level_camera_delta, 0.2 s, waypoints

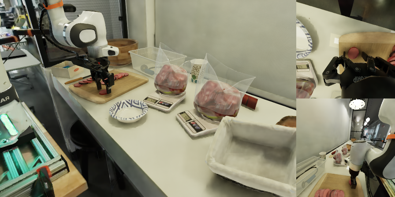R -222 385 822, -1 100 0, -77 0 64, 69. Camera 416, -2 47 88, 100 3 0

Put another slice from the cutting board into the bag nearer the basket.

R500500500500500500460
